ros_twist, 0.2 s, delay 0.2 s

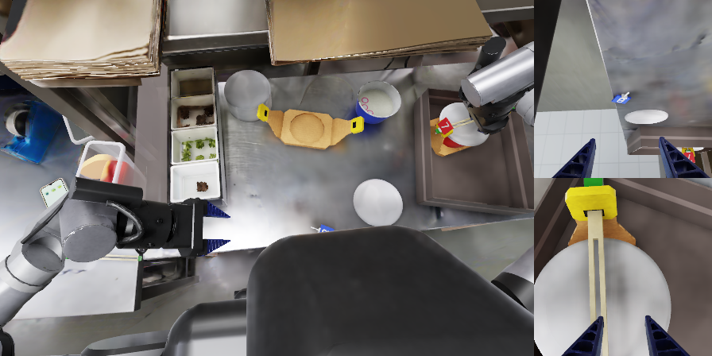R 438 -599 167, 9 -56 -82, -98 -17 1, 35. L 216 122 205, -3 -64 -77, 100 -5 0, 53. Camera 136 33 819, 30 -3 -95, -11 -99 0

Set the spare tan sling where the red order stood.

right_twist: {linear: {x: 0.004, y: 0.197, z: 0.091}, angular: {x: -0.78, y: -0.13, z: -0.27}}
right_gripper: {position: 0.036}
left_twist: {linear: {x: 0.000, y: 0.000, z: 0.000}, angular: {x: 0.00, y: 0.00, z: 0.00}}
left_gripper: {position: 0.054}
